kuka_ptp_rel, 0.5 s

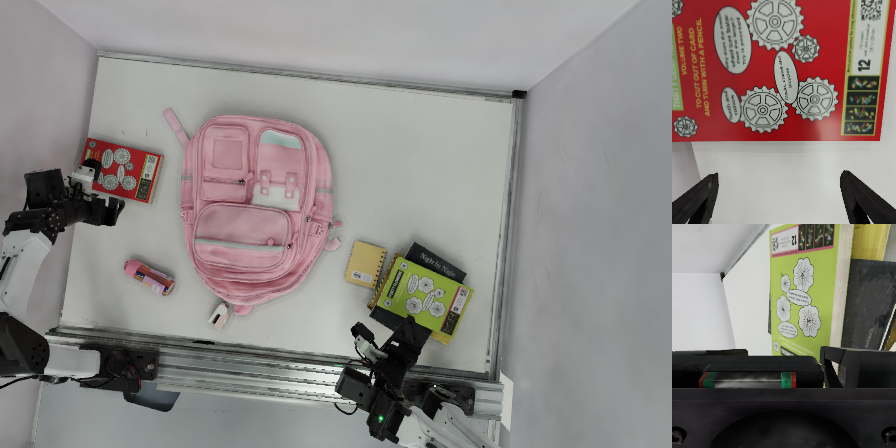R joints 71 67 41 -65 55 0, 182 -292 150, 77 -27 -58, -55 18 -81, 66. L joints 12 108 74 -41 6 19, 398 470 64, 28 -4 -96, -13 -99 0, 92. Camera 357 -126 1174, 4 1 -100, 10 -99 -1

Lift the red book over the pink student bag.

R: GRIP(65.9)
L: PTP_REL {A1 -0.18, A2 2.34, A3 -3.12, A4 5.34, A5 -0.10, A6 -0.18}
L: GRIP(91.4)
